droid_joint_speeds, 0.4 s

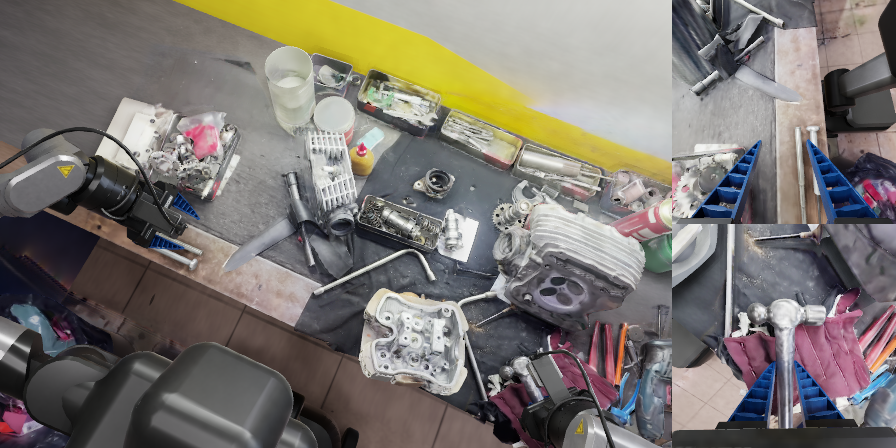R joints 83 -95 -85 -104 71 -73 42, 275 -506 40, 17 4 -98, 73 -68 10, 26. L joints -99 111 -90 -116 -42 -65 -14, 296 244 75, 6 -54 -84, -100 3 -9, 61. Camera 182 -132 1004, 26 11 -96, 41 -91 0

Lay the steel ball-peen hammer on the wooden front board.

[-0.20, -0.06, -0.18, 0.10, -0.49, -0.16, -0.22, 1.00, 0.00, 0.00, 0.00, 0.00, 0.00, 0.00, 0.00, 0.39]
